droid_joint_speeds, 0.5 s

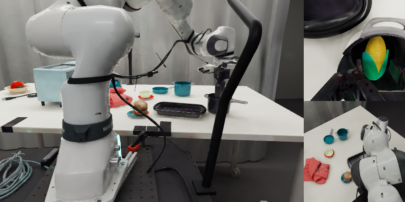R joints -25 47 -30 -91 30 130 56, 449 -530 58, 0 0 -100, 84 -54 0, 48. Camera -485 -121 338, 96 -8 -28, -8 -100 0

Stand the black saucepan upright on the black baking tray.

[0.02, -0.09, -0.04, 0.00, -0.05, -0.08, 0.03, 0.45]
